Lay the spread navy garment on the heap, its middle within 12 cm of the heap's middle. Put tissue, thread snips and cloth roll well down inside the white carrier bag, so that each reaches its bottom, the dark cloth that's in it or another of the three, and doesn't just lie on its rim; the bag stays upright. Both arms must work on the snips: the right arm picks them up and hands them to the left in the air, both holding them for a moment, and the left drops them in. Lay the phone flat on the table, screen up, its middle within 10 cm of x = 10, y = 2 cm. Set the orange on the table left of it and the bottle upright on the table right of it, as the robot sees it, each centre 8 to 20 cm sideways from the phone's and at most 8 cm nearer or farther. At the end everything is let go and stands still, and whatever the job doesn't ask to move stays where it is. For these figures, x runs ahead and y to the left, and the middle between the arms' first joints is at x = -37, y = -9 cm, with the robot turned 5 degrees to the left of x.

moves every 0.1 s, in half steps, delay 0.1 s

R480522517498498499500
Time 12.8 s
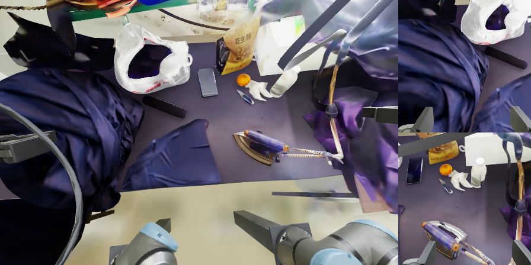C572 R601580291492587549599503511088 L424579273494586550600502509087

R428582555492492494500
R356662589486486488500
R305726588483480480500
R363660550489488485500
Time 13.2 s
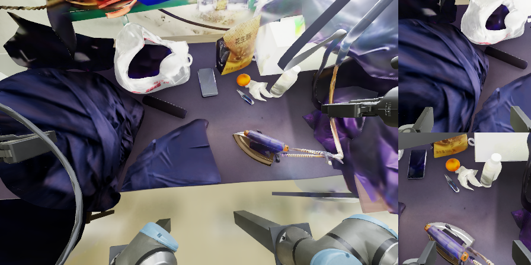C572 R581604303494590542598498518088 L424579273494586550600502509087

R370660522492486485500
R384650502493488486500
R380660494494486485500
R447574492498494493500
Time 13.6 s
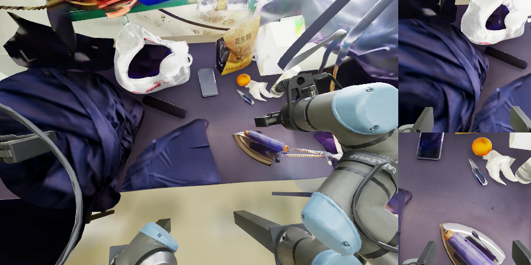C572 R558633305500593537596489526088 L424579273494586550600502509087

R487518497
hold
hold
hold
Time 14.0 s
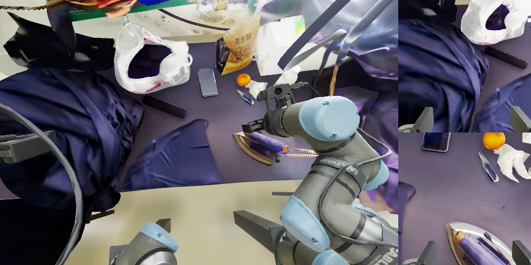C572 R556635305500593537596489527088 L424579273494586550600502509087

R488502505500496500500
R455508520499486504500
R407518543498474509500
R360530563498460514500
R325546579499450517500
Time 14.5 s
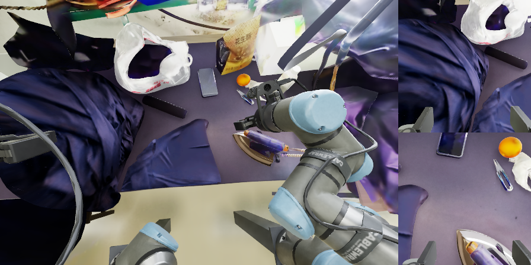C572 R543638311491593536591493540088 L424579273494586550600502509087

R305564585502440520500
R298578584506436524500
R303592578511434525500
R319598568515436523500
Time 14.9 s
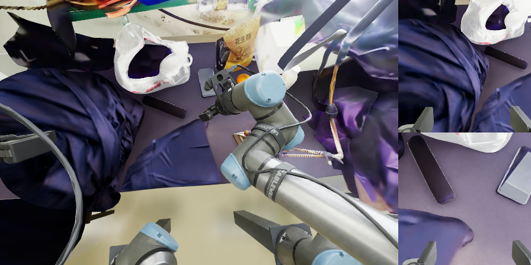C572 R507651326465589530569503572088 L424579273494586550600502509087

R342602556516440521500
R373594540517450520500
R407576527516462516500
R444548514511476509500
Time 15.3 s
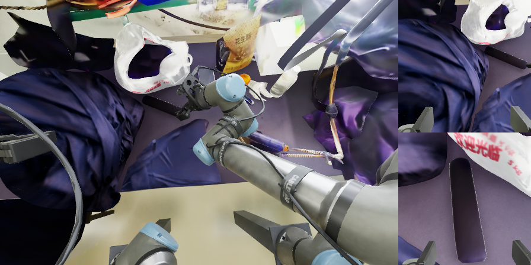C572 R482667335445580524542501591088 L424579273494586550600502509087

R475522505505488504500
R492506501
hold
hold
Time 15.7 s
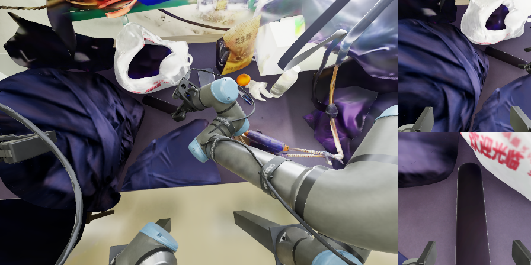C572 R478670335443579523537500593088 L424579273494586550600502509087

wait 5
R493510502500500500485
R485518506500500500485
R478526508500500500485
R476524506
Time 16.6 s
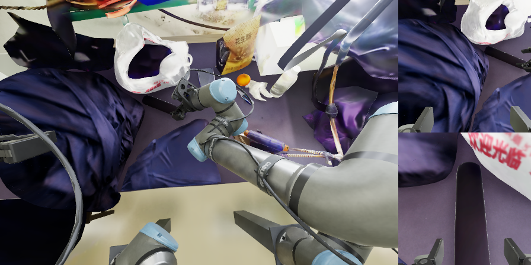C572 R476673336443579523537500593072 L424579273494586550600502509087

R476524506
R478524508
R482520506
R487524503
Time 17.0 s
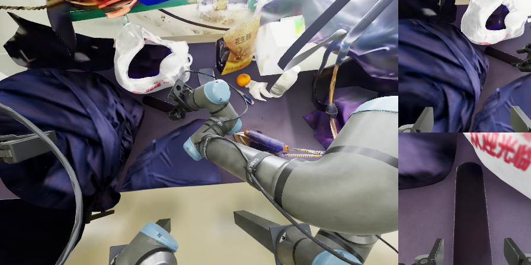C572 R473677338443579523537500593072 L424579273494586550600502509087

R492528501
R492532501
R492526501
R494514501500500500460
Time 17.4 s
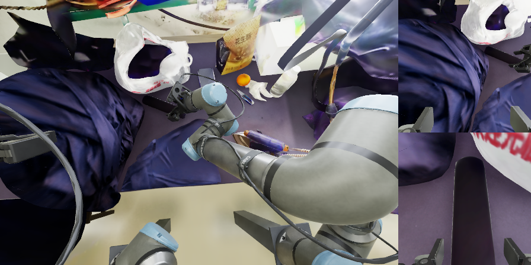C572 R472682338443579523537500593072 L424579273494586550600502509087

R498506499500500500460
R498500499500500500460
R498500499500500500460
R500502497498500499460
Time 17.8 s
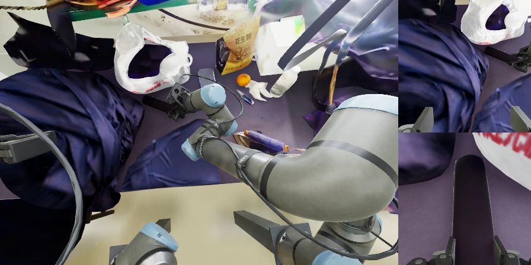C572 R471682338442578523537500593045 L424579273494586550600502509087

R500502497498500499460
R500502497498500499460
hold
hold
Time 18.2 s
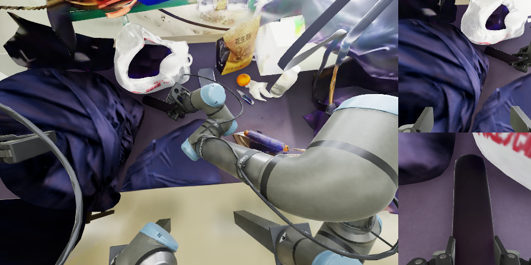C572 R471682338443579523537500593045 L424579273494586550600502509087

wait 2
R507490495
R511480493
R516472493
R518470494
R518468494
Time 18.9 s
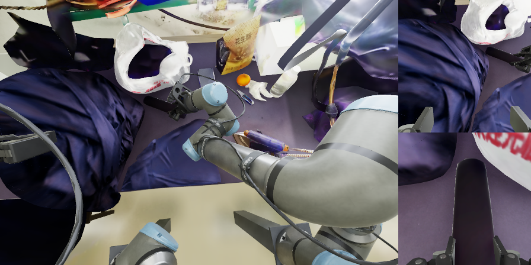C572 R473679337443579522537500593045 L424579273494586550600502509087

R518468494
R518468494
R518470494
R511480496
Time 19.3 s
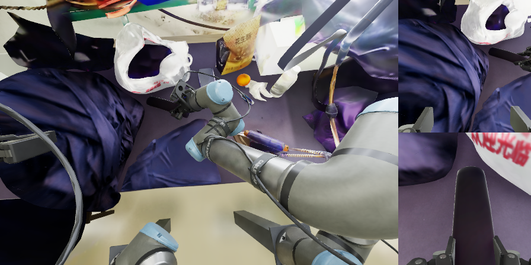C572 R476674336443579522537500593045 L424579273494586550600502509087

R504490498
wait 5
R501496498500502500490
R508490494499508494490
R517478483499518489490
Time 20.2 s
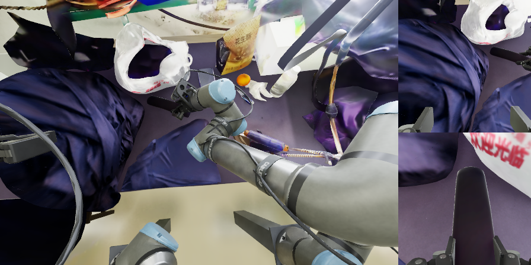C572 R478672335444579523538500592045 L424579273494586550600502509087

R529466472497526482490
R542454462498534477490
R557442456500540474490
R572432451506546474490
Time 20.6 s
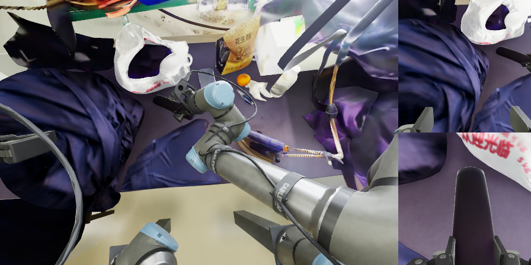C572 R485665329460586532555495583045 L424579273494586550600502509087

R587422448513548475490
R600414448518550476490
R609408450524548478490
R612402456529546480490
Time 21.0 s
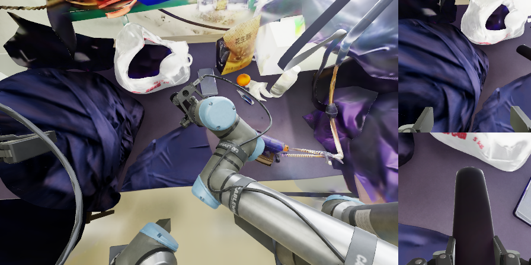C572 R502649320486586549576478561045 L424579273494586550600502509087

R611400460534542484490
R606400466536536488490
R597408471536530494490
R584416477535524495490
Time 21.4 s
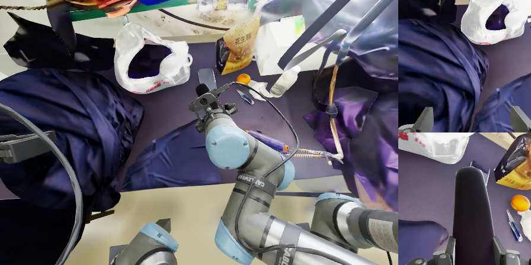C572 R522631314507574567585460535045 L424579273494586550600502509087

R567430482530518499490
R549446488524512499490
R529468493516506500490
R513486497508504499490
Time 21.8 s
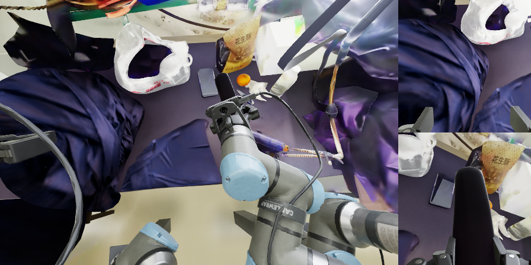C572 R532621311514562577587455520045 L424579273494586550600502509087

R503498500
hold
hold
hold
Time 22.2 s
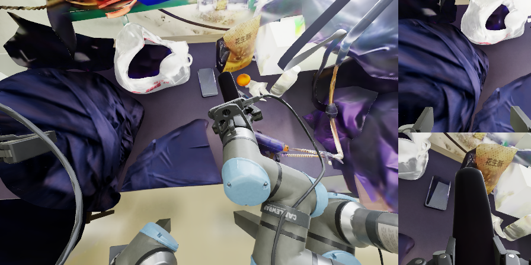C572 R532621311514561578587455519045 L424579273494586550600502509087

hold
R485500506496500502490
R452504523489498507490
R404510550479498513490
R361522582472494518490
R331532612470492524490
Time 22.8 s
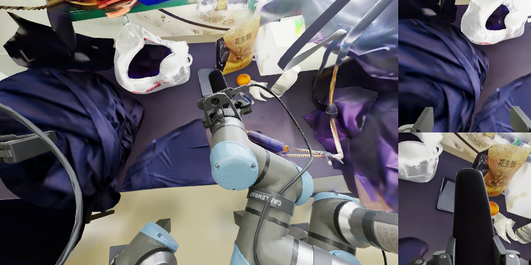C572 R517622319509570571590464525045 L424579273494586550600502509087

R325546635471488528490
R332552649476486529490
R356556645480484527490
R392550624486484523490
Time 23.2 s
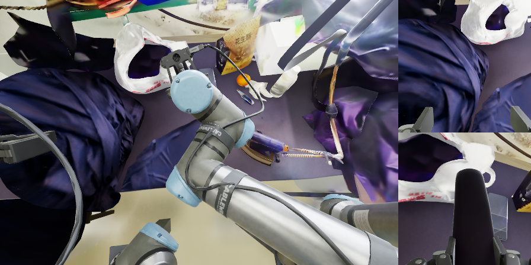C572 R487631344490580559592485537045 L424579273494586550600502509087

R435536584493490515490
R472518539496496507490
R494506511
hold
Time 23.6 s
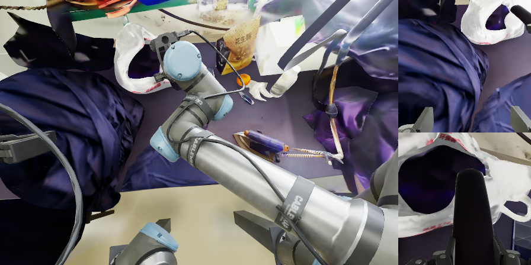C572 R478635354482581555591492541045 L424579273494586550600502509087

hold
hold
R486508514499496502490
R445530548498486506490
R401558592497474510490
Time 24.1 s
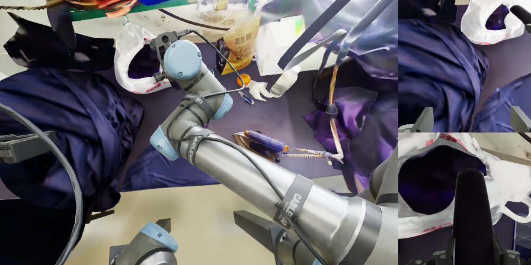C572 R475637357479581554590494544045 L424579273494586550600502509087

R380582616497466513490
R394584612498466514490
R429568579500476510490
R468534538501488506490
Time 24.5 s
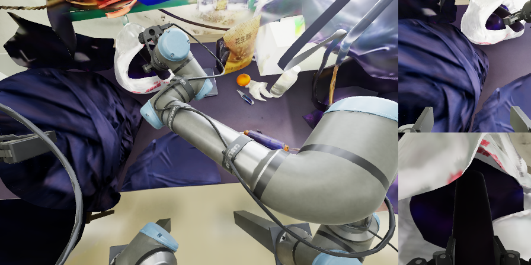C572 R456651376463580547580501560045 L424579273494586550600502509087

R492508509
hold
hold
hold
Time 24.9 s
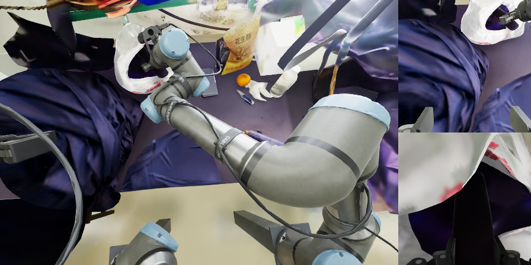C572 R455652377462579547579502562045 L424579273494586550600502509087

hold
R493506505
R487514513
R482522519
R483524517
R484522516
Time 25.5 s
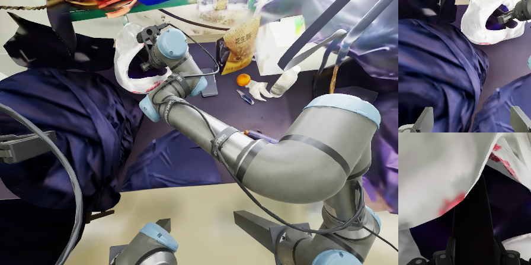C572 R453654380461579547579502562045 L424579273494586550600502509087

R486522514
R488520514
R491520511
R492516509
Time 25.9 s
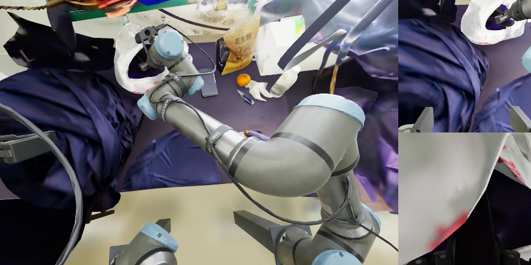C572 R451657382461579547579502562045 L424579273494586550600502509087

R496512505498500499518
R499506502498500499518
R500504500498500499518
R500504500500500500513
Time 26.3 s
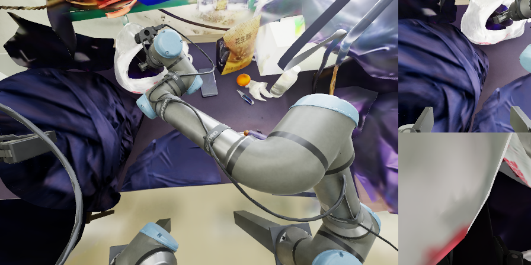C572 R450658383462580547579502562062 L424579273494586550600502509087

hold
R500506500
hold
hold
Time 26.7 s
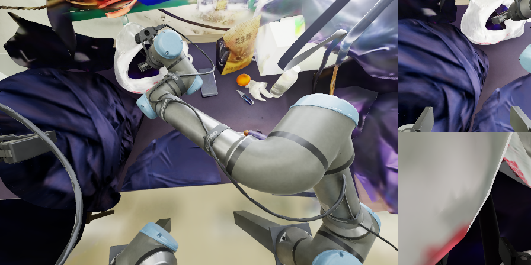C572 R450658383461579547579502562062 L424579273494586550600502509087

hold
hold
hold
R505490494500500500525
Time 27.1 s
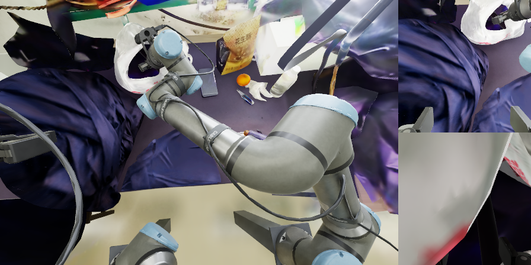C572 R450658383461580547579502562062 L424579273494586550600502509087

R509480489500500500525
R514472483500500500525
R511468483500500500512
R510472485
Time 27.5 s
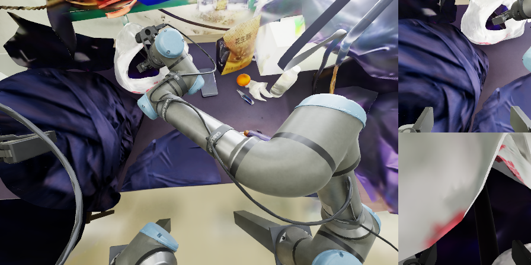C572 R452655381462580547579502562088 L424579273494586550600502509087

R505482491
R502492494
R500496497
R500496497
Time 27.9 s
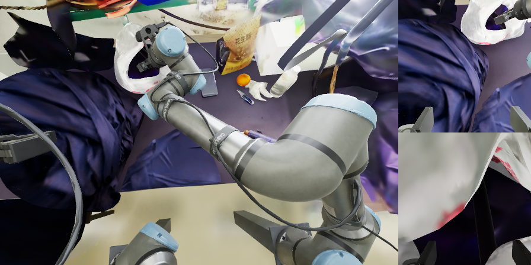C572 R453653380462580547579502562088 L424579273494586550600502509087

R498496499
R498496499
R498496499
hold
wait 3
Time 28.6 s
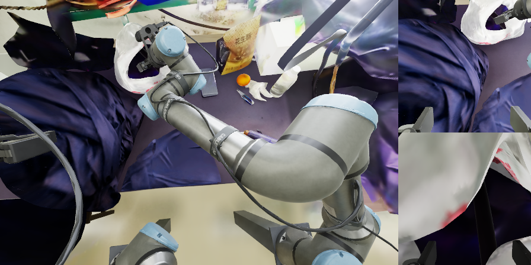C572 R453653379462580547579502562088 L424579273494586550600502509087

R506494492
R523476472500502500500
R547452443500504500500
R572434417503506500500
R594428396503508500500
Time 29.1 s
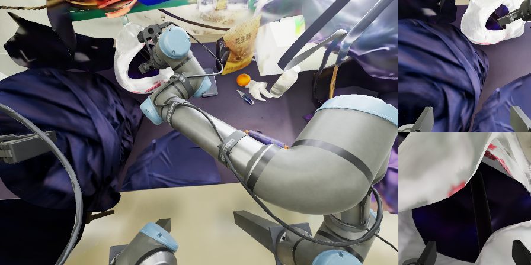C572 R460646371463580548580502560088 L424579273494586550600502509087

R610434383503508500500
R618444380501508498500
R613460389501508498500
R595474410501506498500
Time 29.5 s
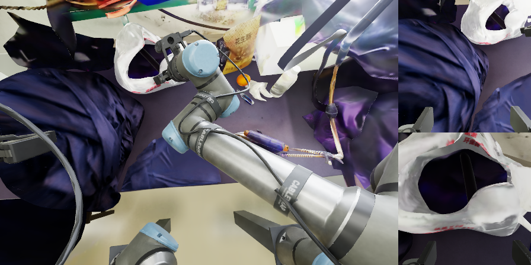C572 R481635350466579551583500556088 L424579273494586550600502509087

R564486442
R529494475
R508498494
hold
